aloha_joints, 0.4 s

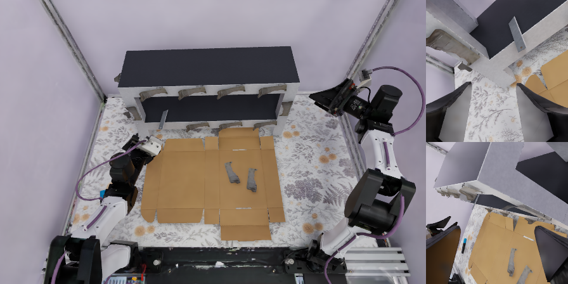R joints -23 100 80 7 -64 40, 463 -324 308, 74 67 -10, 35 -51 -79, 87. L joints -5 68 26 35 7 36, 381 274 199, 97 -21 -12, -24 -77 -59, 50. Camera -113 9 977, 52 2 -85, 0 -100 -2
[-0.093, 1.194, 0.448, 0.616, 0.123, 0.627, 0.58, -0.401, 1.743, 1.389, 0.114, -1.124, 0.705, 1.00]

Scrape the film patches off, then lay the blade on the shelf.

[-0.080, 1.195, 0.447, 0.654, 0.138, 0.645, 0.58, -0.405, 1.749, 1.413, 0.140, -1.139, 0.712, 1.00]
